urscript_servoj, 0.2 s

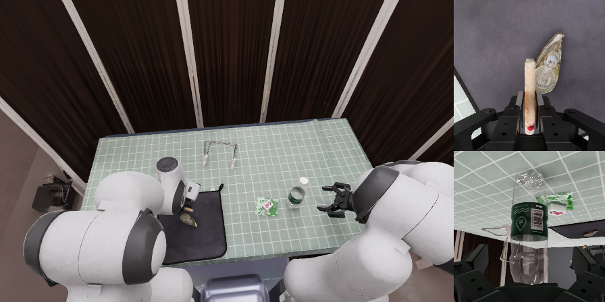R joints -13 3 -35 -152 59 107 -20, 338 -355 146, 38 78 -50, -90 44 1, 85. L joints 3 -9 -10 -165 -3 156 59, 344 213 89, -2 1 -100, -95 32 2, 10. Camera -85 20 1101, 57 0 -82, -2 -100 -2
servoj([-0.2292, 0.0535, -0.6049, -2.6480, 1.0266, 1.8663, -0.3562]) # right
rq_move(1) # right
servoj([0.0544, -0.1506, -0.1767, -2.8844, -0.0487, 2.7202, 1.0315]) # left
rq_move(224) # left

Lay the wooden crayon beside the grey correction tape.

servoj([-0.0327, -0.1713, -0.2367, -2.9155, -0.1151, 2.7461, 0.9912]) # left
rq_move(254) # left
